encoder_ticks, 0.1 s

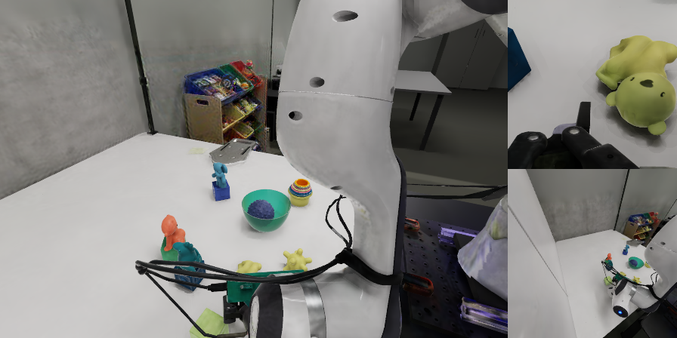R joints 20 54 20 -119 -91 106 -1, 460 145 42, 50 -70 -51, -85 -51 -13, 73. Camera 318 479 571, 33 -80 -50, -93 -38 0
2274,2664,2272,694,1011,3252,2039,73

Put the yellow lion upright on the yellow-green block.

2188,2607,2296,666,1034,3356,1864,73
